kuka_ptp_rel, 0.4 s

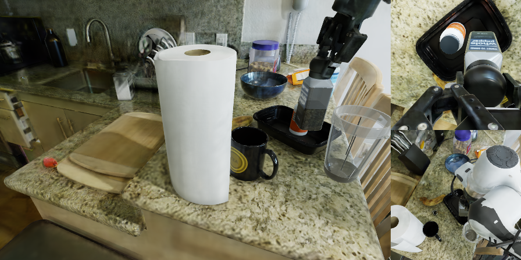R joints 6 -18 -5 -126 1 119 -49, 508 21 215, 19 3 -98, -74 66 -12, 52. Camera 270 566 373, 68 -51 -53, -60 -80 -2

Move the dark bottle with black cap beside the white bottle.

PTP_REL {A1 -0.02, A2 0.05, A3 -0.06, A4 -0.49, A5 0.06, A6 0.47, A7 -0.06}
GRIP(12.1)
